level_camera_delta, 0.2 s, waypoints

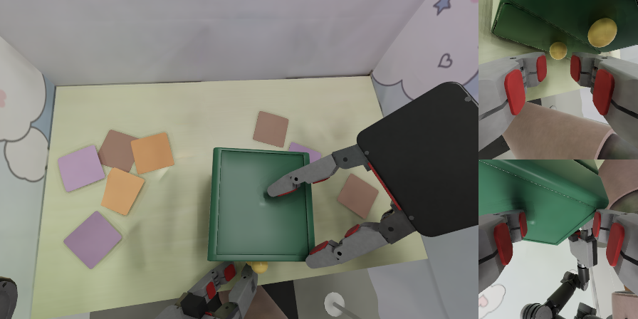R 139 382 5, -58 75 -33, 43 -6 -90, 106. L 74 570 -95, 59 67 46, 76 -65 -3, 42. Camera 629, 11 95 28, 99 -12 0

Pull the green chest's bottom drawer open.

R500500500500500500499 L501501500499500500499
